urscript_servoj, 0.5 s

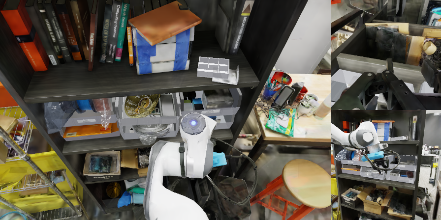R joints -2 -35 -6 -152 -13 136 -16, 431 -82 264, 29 -15 -94, -23 95 -22, 48. Camera -16 3 1053, 63 8 -77, 13 -99 1
servoj([-0.0429, -0.6173, -0.1026, -2.6468, -0.2201, 2.3689, -0.2737])
rq_move(116)

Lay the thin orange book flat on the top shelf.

servoj([0.0269, -0.7976, -0.1294, -2.6712, -0.3039, 2.5368, -0.5146])
rq_move(115)
